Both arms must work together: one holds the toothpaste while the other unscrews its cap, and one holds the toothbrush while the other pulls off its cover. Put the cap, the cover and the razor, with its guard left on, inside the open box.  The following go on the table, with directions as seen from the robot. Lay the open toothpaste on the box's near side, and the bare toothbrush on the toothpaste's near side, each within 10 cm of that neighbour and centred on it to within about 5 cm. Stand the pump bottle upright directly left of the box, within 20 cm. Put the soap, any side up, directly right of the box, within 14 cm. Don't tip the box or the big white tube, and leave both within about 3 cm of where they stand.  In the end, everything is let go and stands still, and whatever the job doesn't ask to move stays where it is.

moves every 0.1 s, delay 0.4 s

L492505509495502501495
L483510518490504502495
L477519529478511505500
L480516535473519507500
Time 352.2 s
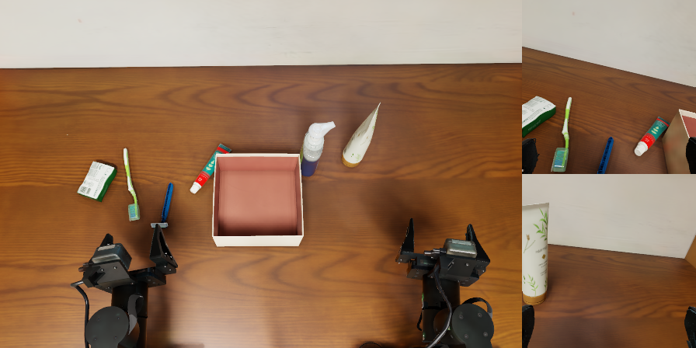C567 R583665296519505598596479482094 L445669293488512599597480515093

L481503541472526509500
L481496544473529511500
L478495544473530513500
L473496544474529515500
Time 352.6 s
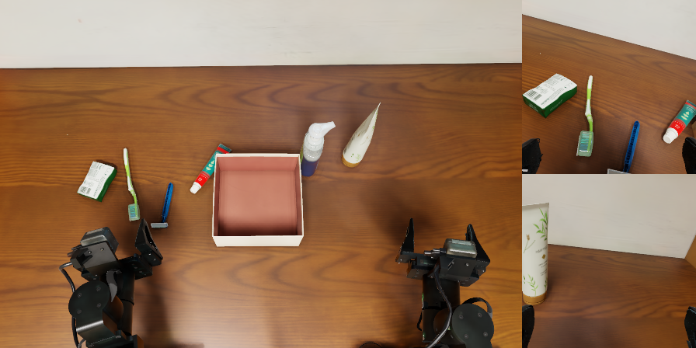C567 R583665296519505598596479482094 L434680299486539591596483522089

L467497547474528516500
L461500548473527516500
L456504548475524517500
L454508548477522517500
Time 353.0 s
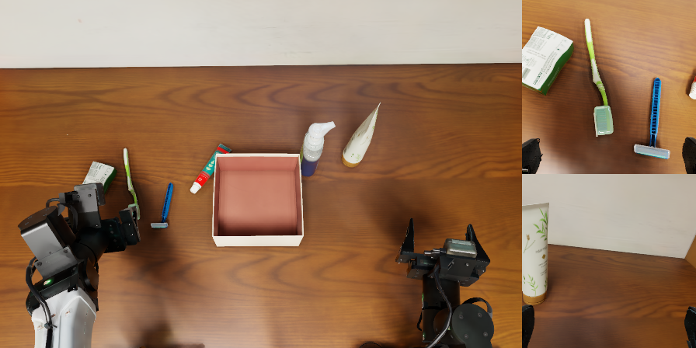C567 R583665296519505598596479482094 L427686310507575566599488503089

L460508542483519515500
L466508538488516513500
L478502524494511509500
L487498516499507507500
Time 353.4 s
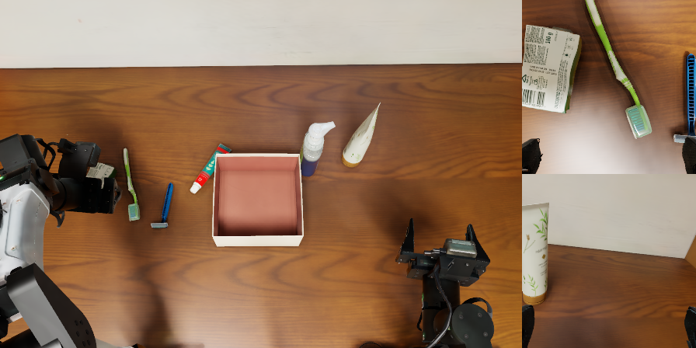C567 R583665296519505598596479482094 L415690322514594531598491484089

L495495509501505505500
L497495509502504503500
L498495509502503502500
L499495509502503502500
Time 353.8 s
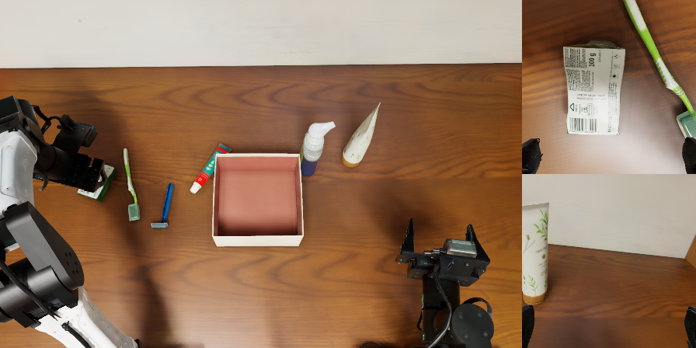C567 R583665296519505598596479482094 L407694329509598518596496474089

L500497506
L500500503
L500501501
L499501501
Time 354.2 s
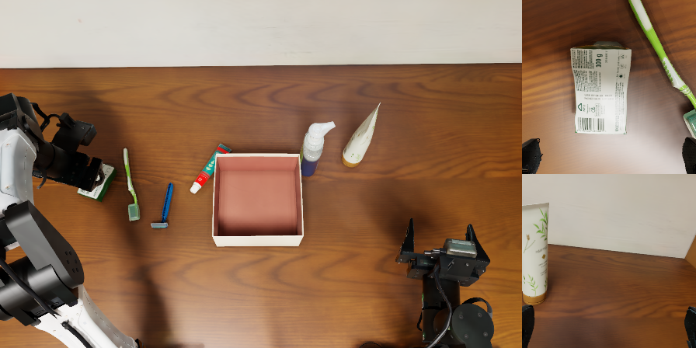C567 R583665296519505598596479482094 L406692330507598519596498472089

hold
hold
hold
hold
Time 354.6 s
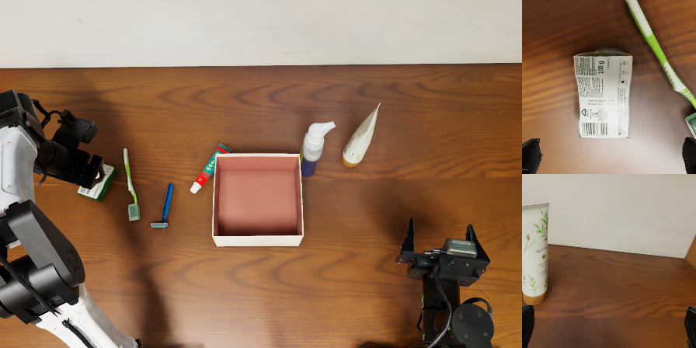C567 R583665296519505598596479482094 L406693331507598519595499470089

L499511503
L497522506
L498535505
L500543503
L503543497497499499500
L505542494496499498500
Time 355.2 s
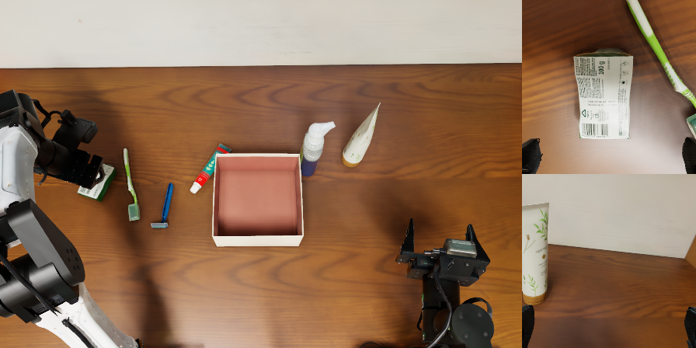C567 R583665296519505598596479482094 L406695332507598519595499470089

L506533493497499498500
L505526493497499498500
L505518493
L505513494
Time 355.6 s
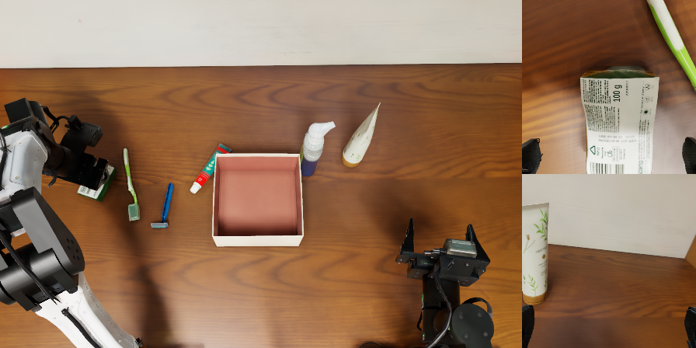C567 R583665296519505598596479482094 L404706335506598520595500470089

L505510494
L504509493
L504509493
L504507495
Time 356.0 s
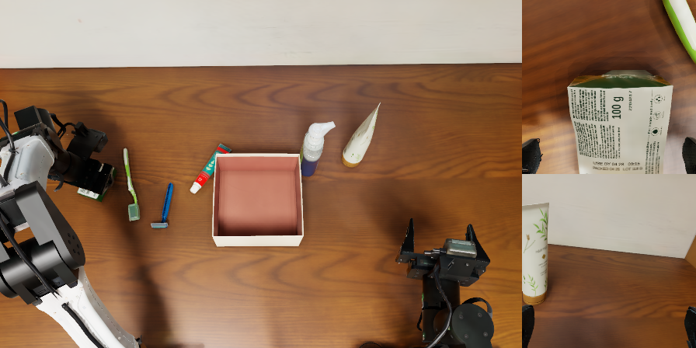C567 R583665296519505598596479482094 L404710335507598519595500469089

L502503498
L501501499
hold
hold
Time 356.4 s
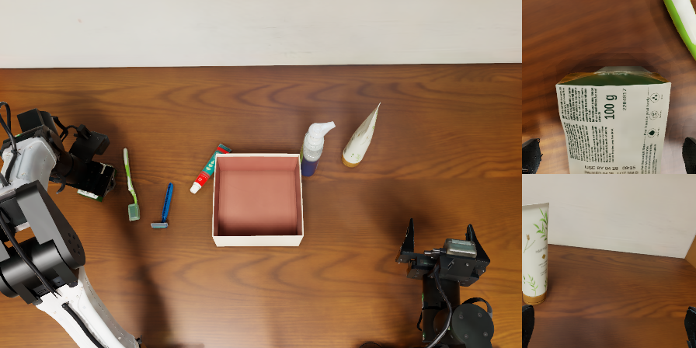C567 R583665296519505598596479482094 L405712334507598518595498470089

hold
hold
L500500500501500500460
L500500500501500500460
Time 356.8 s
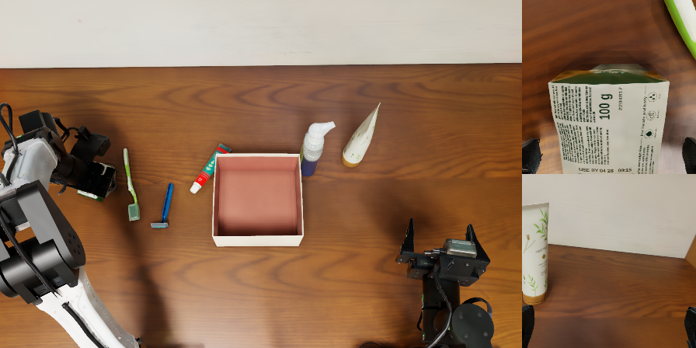C567 R583665296519505598596479482094 L406713333507598518595498470089

L500499500500500500460
L500498500500500500460
L500498500500500500460
L500498500500500500460
L500484500
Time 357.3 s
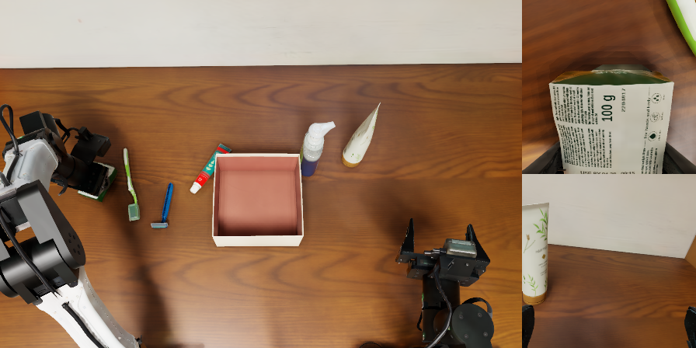C567 R583665296519505598596479482094 L406713333507598518595498470052

L500470500
L501450503502502501490
L499432510506504502490
L505412516509507504490
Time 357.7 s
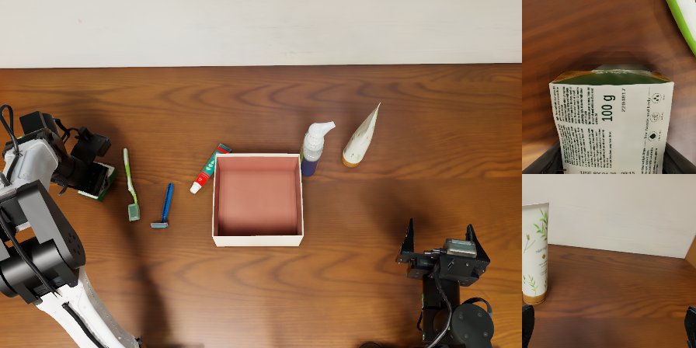C567 R583665296519505598596479482094 L406713333507598518595498470052

L514400517512510505490
L534404514512513505490
L549413509511514504490
L565434504510515503490
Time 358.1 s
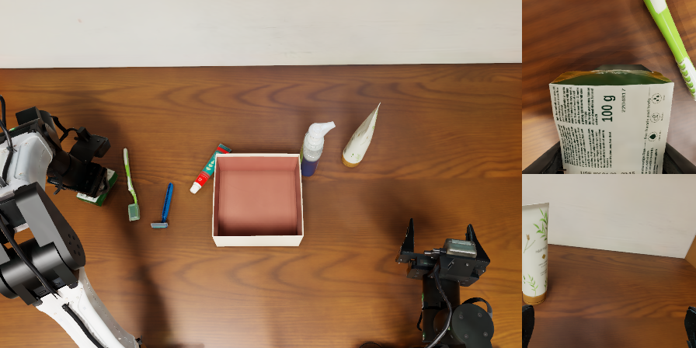C567 R583665296519505598596479482094 L408703329512599508595491470052

L572449501509515502490
L578465495507514501490
L581479488504513500490
L581487486503513500490
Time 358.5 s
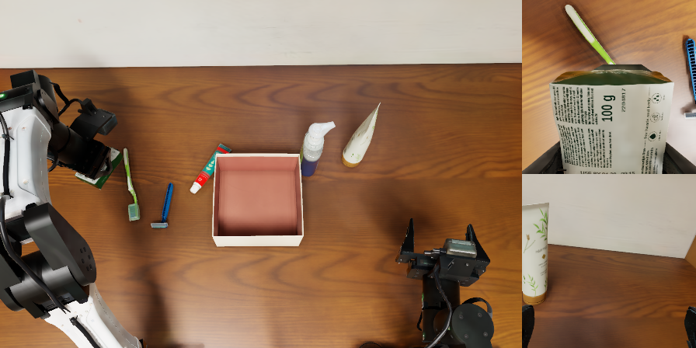C567 R583665296519505598596479482094 L424679331511599511589495455052

L580488488503513500490
L578486490505513501490
L578485490505513500490
L577485490505513500490
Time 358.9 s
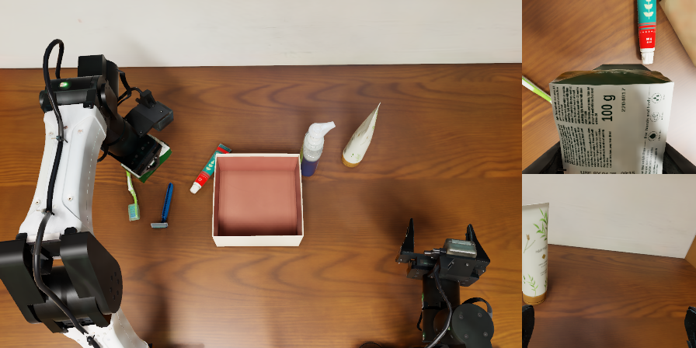C567 R583665296519505598596479482094 L453674329514598510579495438052

L578485492505512500490
L579485497506512499490
L580491497504512500490
L579498496502512500490
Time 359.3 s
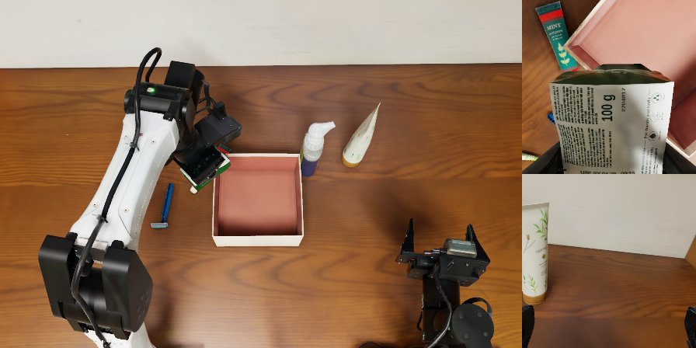C567 R583665296519505598596479482094 L481674324515599507565495424052

L579501496503511500490
L576513497503511500490
L572524497503510500490
L558541498503509500490
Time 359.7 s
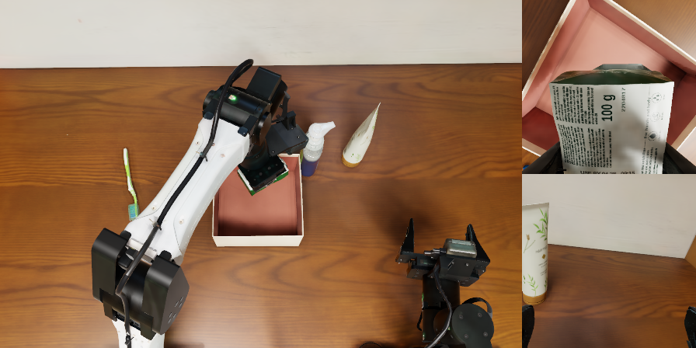C567 R583665296519505598596479482094 L510672321517598506550497414052

L545553499502508500490
L528555502503507500490
L513558500501506502490
L503554499500505502490
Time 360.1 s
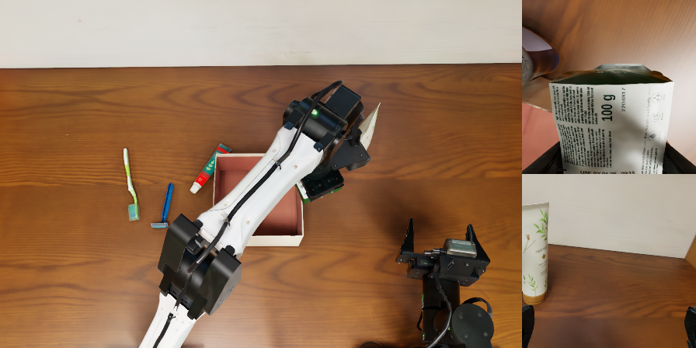C567 R583665296519505598596479482094 L536682318518598504537497407052

L500547500500505502490
L499535500500504502490
L499527501501503501490
L500515501501503501490
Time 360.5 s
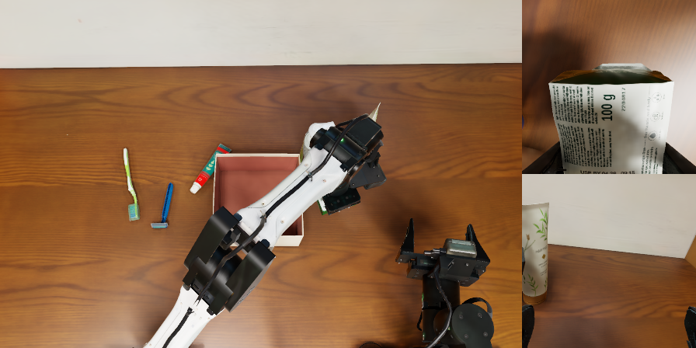C567 R583665296519505598596479482094 L544701319520598505531498405052

L500507501
L500503502
L501501502
L501501502
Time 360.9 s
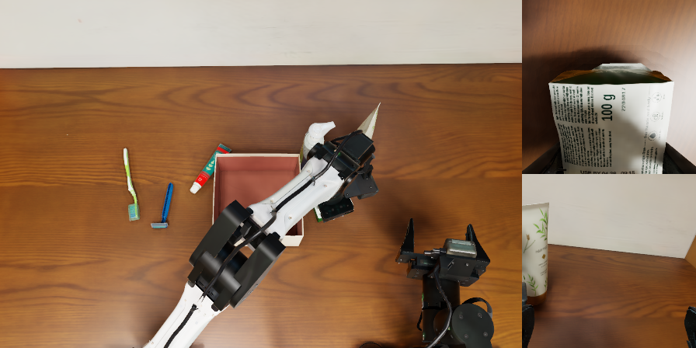C567 R583665296519505598596479482094 L543711318519598504530498405052

L501501502
L501501502
L501500502
L501498502
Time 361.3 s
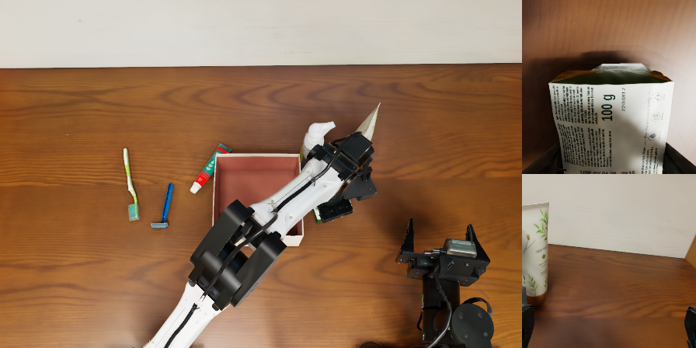C567 R583665296519505598596479482094 L543711318519598503529498404052

L502498502
L502498502
L502498501
L502498501
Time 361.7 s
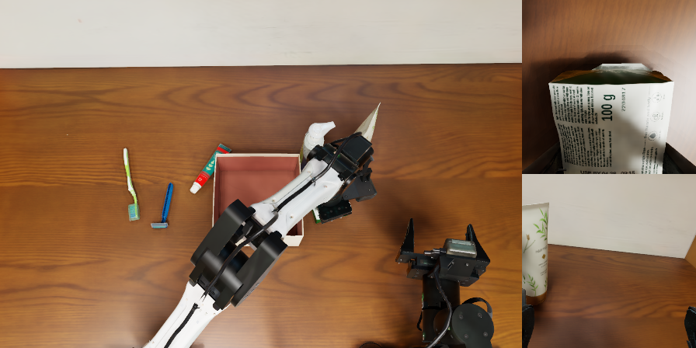C567 R583665296519505598596479482094 L543712318518598503528498404052

L502498501501500499526
L501497502501500499526
L501497501501499499522
L500497501
L500484500
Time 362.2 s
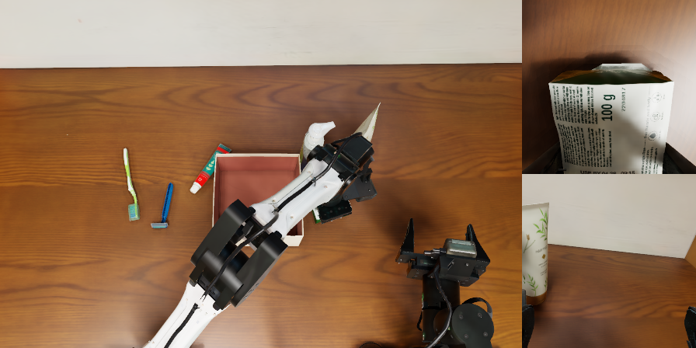C567 R583665296519505598596479482094 L543712318518598503527498404055

L499470500
L498451501
L498438502
L493432501503500497500
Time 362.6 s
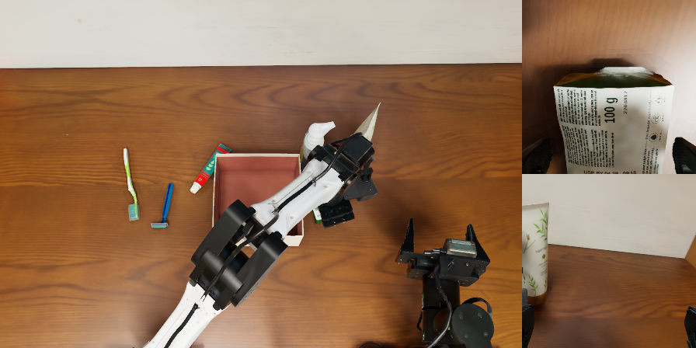C567 R583665296519505598596479482094 L543712319518598504527499404077

L488429501504500496500
L477435499504500495500
L469442497504500495500
L453456492501495498500
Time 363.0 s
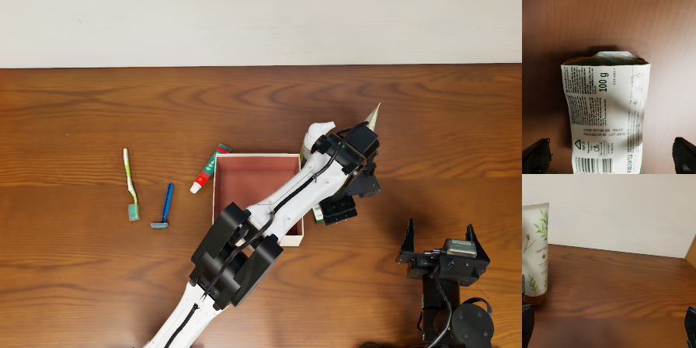C567 R583665296519505598596479482094 L542701317515599501528497404077

L443470487498491500500
L433484482496485502500
L427490481496479502500
L420492485496472502500
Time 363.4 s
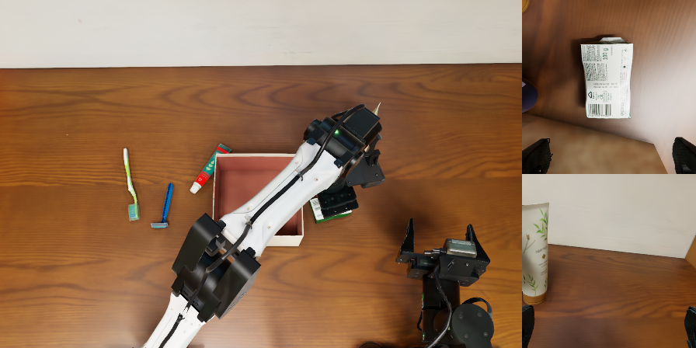C567 R583665296519505598596479482094 L535682316519598506528500404077

L415493489496466502500
L412495497496462503500
L412497502496460504500
L413499508495459505500
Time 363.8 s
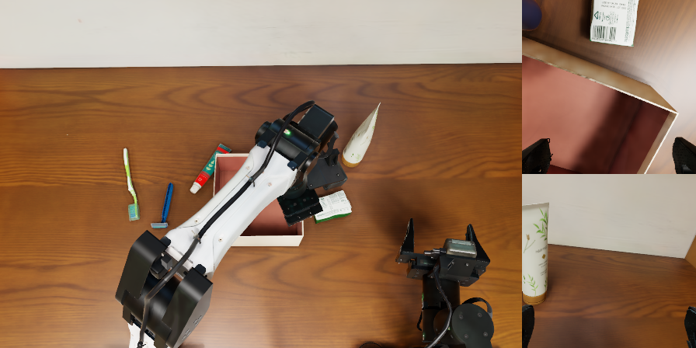C567 R583665296519505598596479482094 L513679310515599504544497410077

L413500511494459506500
L415507514493460505500
L417512517494462505500
L430529517494467505500
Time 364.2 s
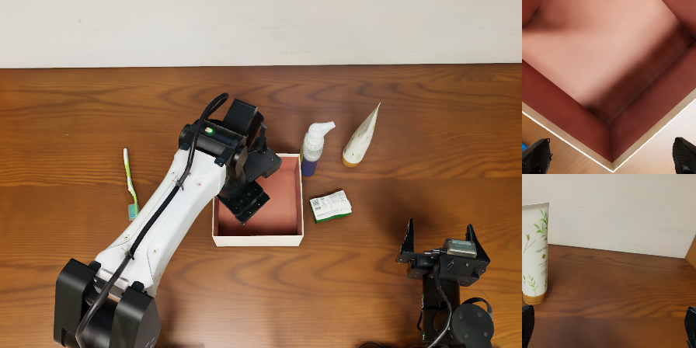C567 R583665296519505598596479482094 L485678312510599506576496435077

L442543514494471504500
L463548507495478503500
L477550496494483502500
L489536489493489502500
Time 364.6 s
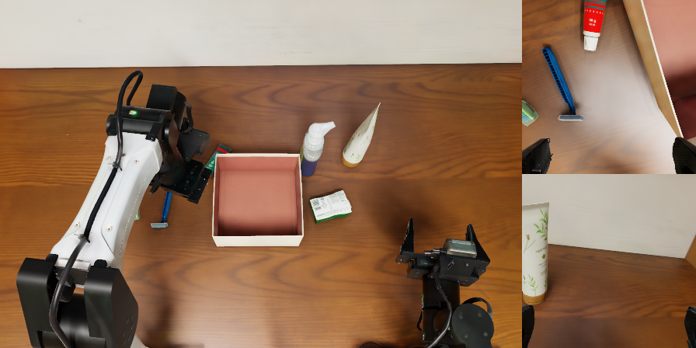C567 R583665296519505598596479482094 L458681318504600503596497471077

L493521488494492501500
L494510490496494501500
L494508491496496501500
L494508491496496501500
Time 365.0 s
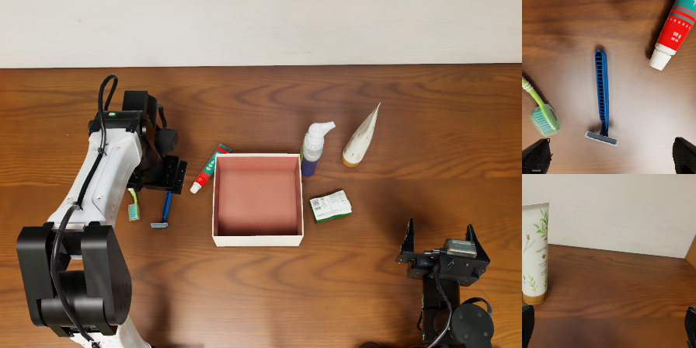C567 R583665296519505598596479482094 L450694322501600502599499488077

L494508491496497501500
L495508492497497500500
L496506494
L498503497
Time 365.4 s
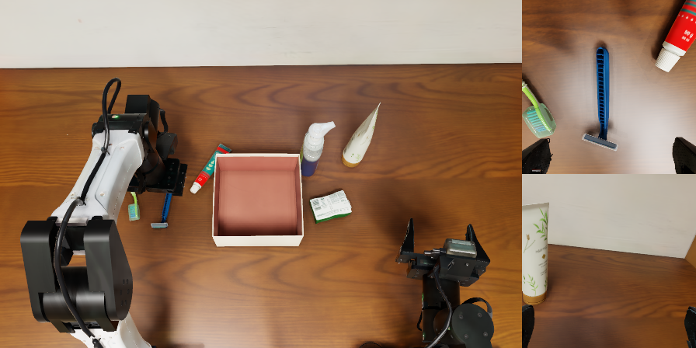C567 R583665296519505598596479482094 L450695322501600501600499490077

hold
hold
hold
hold
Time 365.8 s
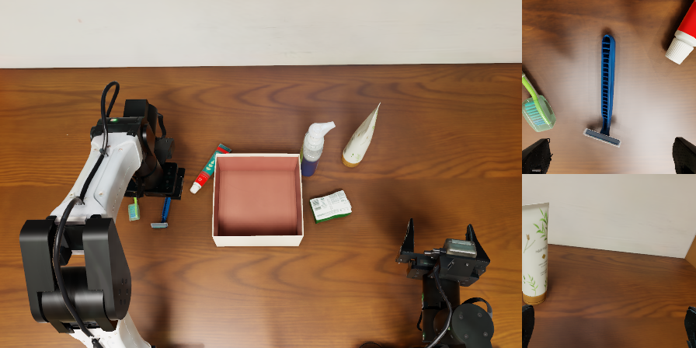C567 R583665296519505598596479482094 L448696320501600498600499493077

hold
L499511500500501500460
L499521500500502500460
L498531498498502500479
L498535496498503500500
L499532497
L500527496
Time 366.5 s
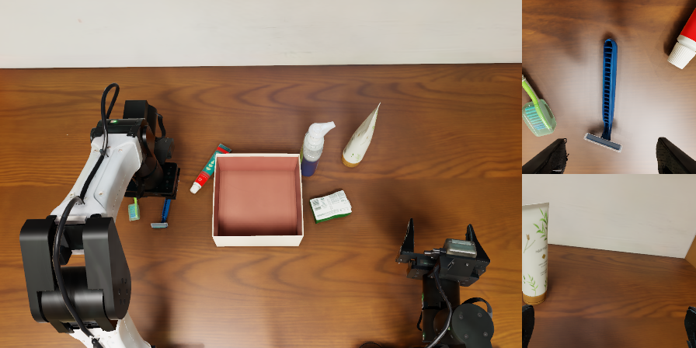C567 R583665296519505598596479482094 L448699321501600500600499493038

L500519498
L500514498
L500507499
L500503500
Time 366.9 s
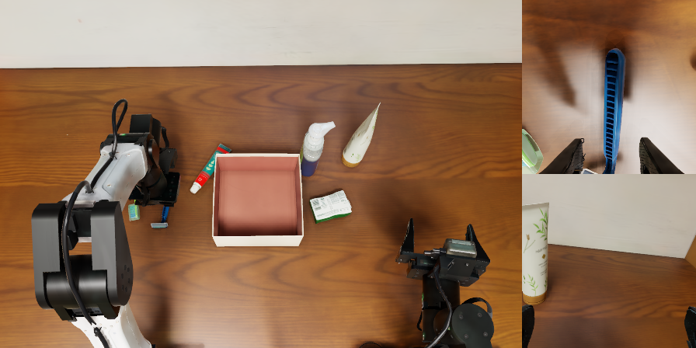C567 R583665296519505598596479482094 L447711320501600499600499492036

hold
hold
hold
L500500500500501500463
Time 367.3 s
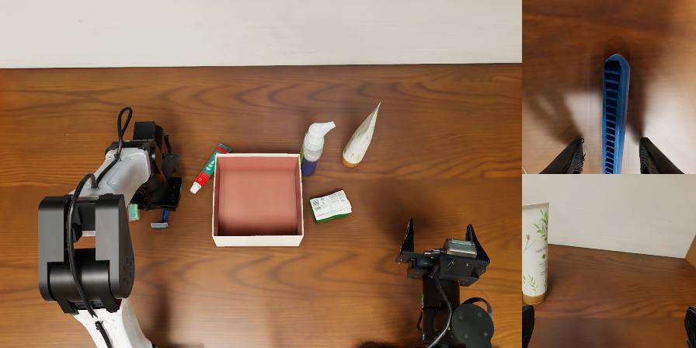C567 R583665296519505598596479482094 L447714319501600498600499492036

L500499500500501500463
L501500500500501500487
L502499500500501499490
L502486500500501499490
L502473500500501500490
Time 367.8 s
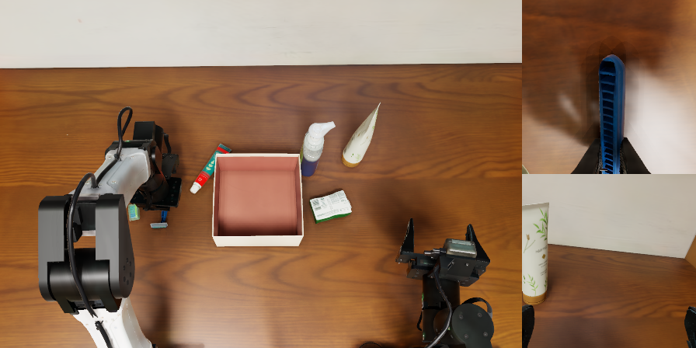C567 R583665296519505598596479482094 L447714320500600499600500492010

L503453503501503500490
L505435513506506500490
L516419519510511499490
L525412518511515499490
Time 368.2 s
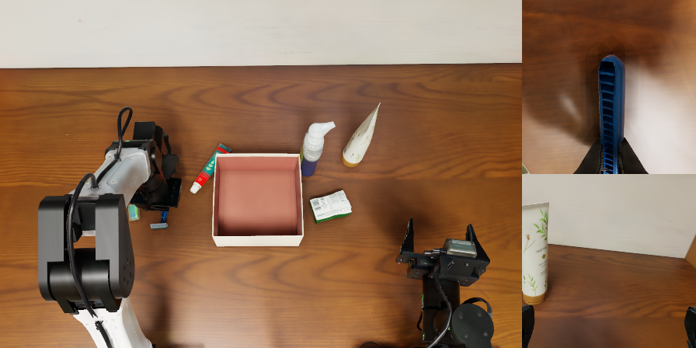C567 R583665296519505598596479482094 L447714317500600494600499491010

L548421515510519499490
L564432512509522499490
L578453507507523499490
L583469505507523498490
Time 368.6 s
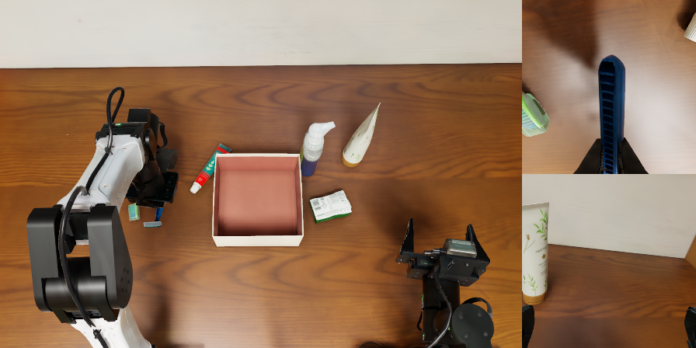C567 R583665296519505598596479482094 L449696317500600491599499484010

L582492501504522498490
L580510498502520499490
L564533495500517499490
L550546495501514499490
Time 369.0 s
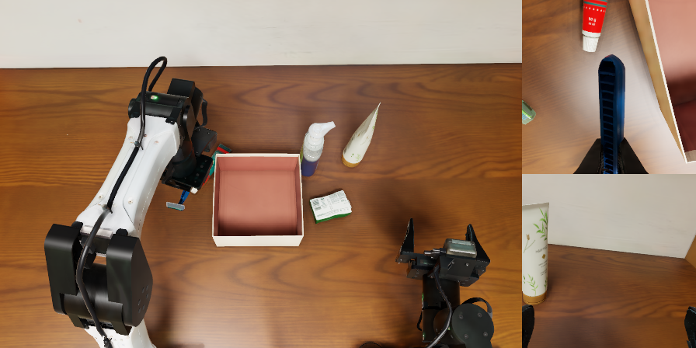C567 R583665296519505598596479482094 L473680320499600498591500458010

L524552492500510499490
L505556487498507501490
L497548487498505501490
L496540489498503501490
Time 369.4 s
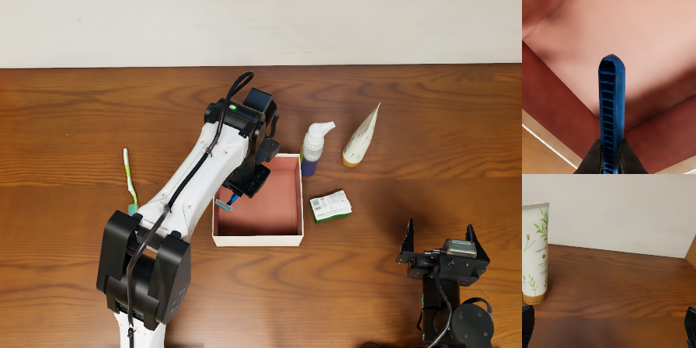C567 R583665296519505598596479482094 L496689320500600500579500438010

L497529492
L498522494
L499512496
L500505497
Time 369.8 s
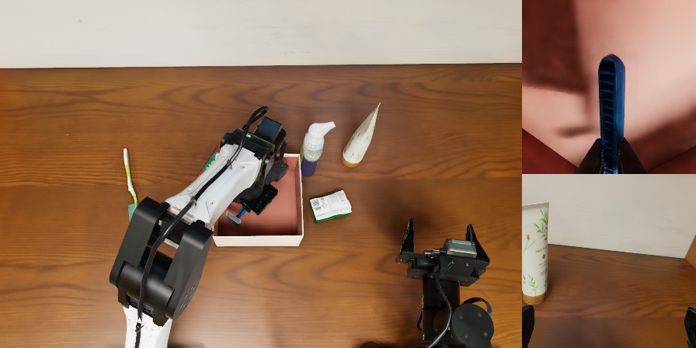C567 R583665296519505598596479482094 L496707317500600500575500434010

L502501498
L502500499
L502500499
L502500499
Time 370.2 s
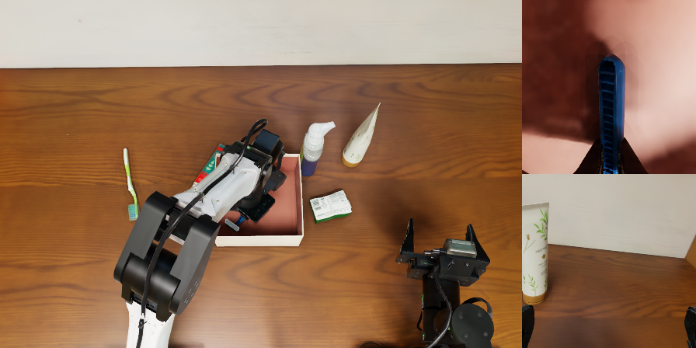C567 R583665296519505598596479482094 L496713316499600498575500434010

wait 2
R489501510497499501475 L501499499500500500528
R477502519494499502475 L501499499500500500528
R463509532485499505488 L501485500500500500519
R459504538481502507500 L501472500
R455494546479503510500 L501453504503499496500
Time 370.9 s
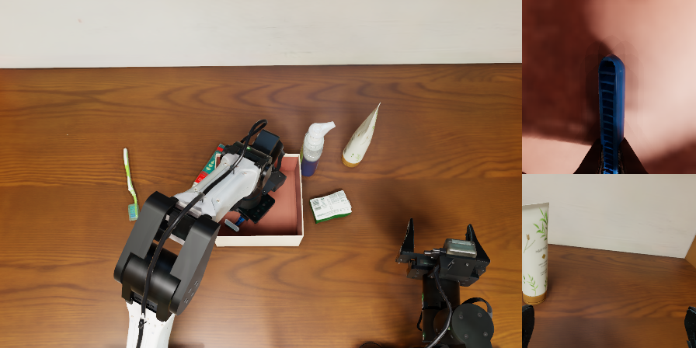C567 R582664297518504598596480483081 L496713316499600498575500434018

R451489550479503514500 L504435513508497492500
R445488553479502516500 L502424518511496489500
R440489554478501518500 L500423522512495487500
R437489553481499519500 L491431524511494486500
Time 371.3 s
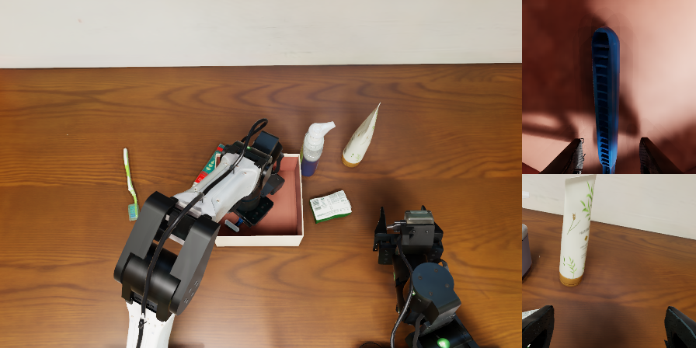C567 R565672308510532594597477497069 L494711312496600493575498434037

R436491551484498519500 L486439523509494487500
R444493542488498516500 L477449527509494486500
R451495534492498512500 L471455532510495485500
R468494521496499509500 L462467537511495484500
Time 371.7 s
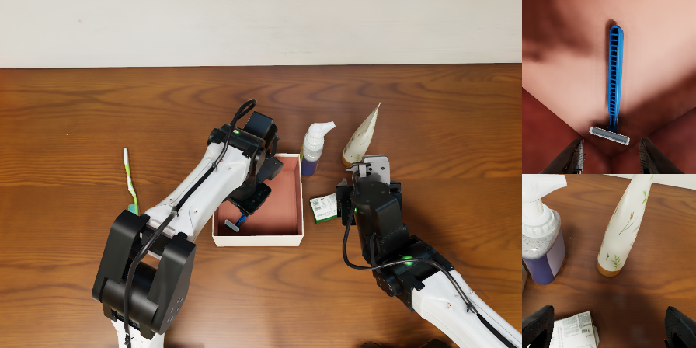C567 R549673325508562578599485502069 L492693317504600501578497437037

R480494511499499506500 L457477541512495484500
R490494505500500504500 L461496539512496484500
R492494504 L467514534511497485500
R492494504 L482530517505500488500
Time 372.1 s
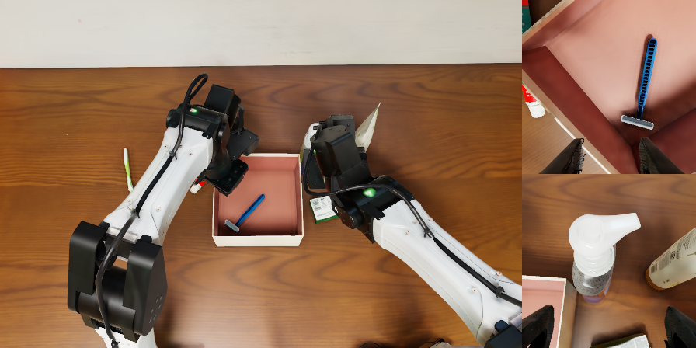C567 R534673336500572569600496504069 L480685325514599506583491445037

R492495505 L493540502500501491500
R494496504 L502527497499502493500
R497499502 L505510497499501495500
L503498500500501496500
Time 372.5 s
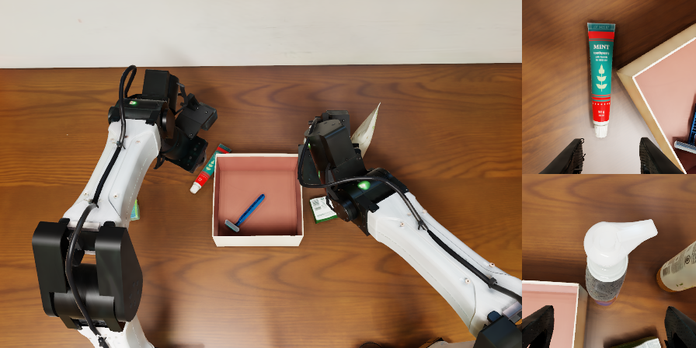C567 R533672336499573569600498504069 L466688338525594523586489450037

L502496502501500496500
L501496502501500497500
L501496502
L500497501
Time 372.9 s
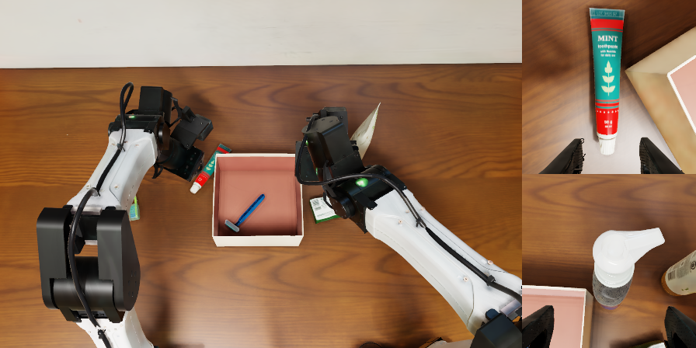C567 R532672337498572569600500504069 L466695337528594521585485449037

L500497501
L500498501
L500498501
L500498501
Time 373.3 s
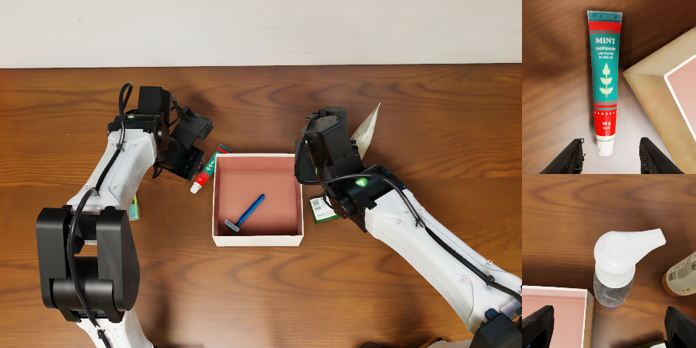C567 R532672337497572569600500504069 L467695337530593521585484449037

L500498501
L500498501
L500498501
L500498501
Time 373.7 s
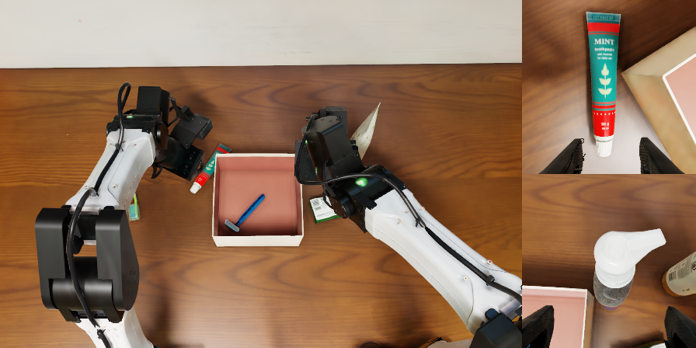C567 R532672337497572569600500504069 L467695337531593521585483449037

hold
L500498501
L500498501
R501509507 L501509502
R502517515500501500500 L503519503
R502527522 L504533500
R504532526500502499500 L506546495495499500500
R506528525 L505548492493499500500
R506523523 L505544490493499500500
R505515518 L506534491494499500500
R504510516 L506528492495499500500
